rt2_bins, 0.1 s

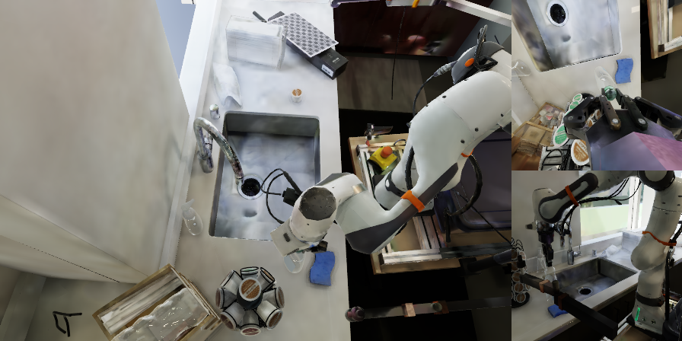R 420 259 220, -1 0 -100, -94 33 1, 29. Camera 555 485 1162, -2 -45 -89, -100 3 0

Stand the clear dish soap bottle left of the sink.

0 128 128 128 128 128 128 253
